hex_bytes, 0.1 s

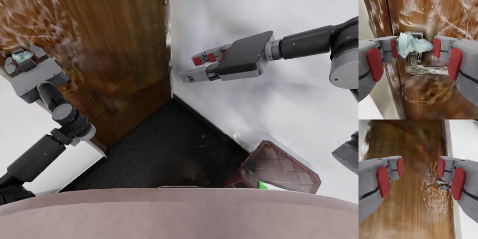R 37 444 454, -70 60 40, -52 -5 -85, 75. L -603 462 536, -69 15 71, 71 0 70, 65. Base. Camera 976, 0 87 48, 100 0 0

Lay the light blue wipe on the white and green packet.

8008008008008008004C97FC80F80080080080063E800800800
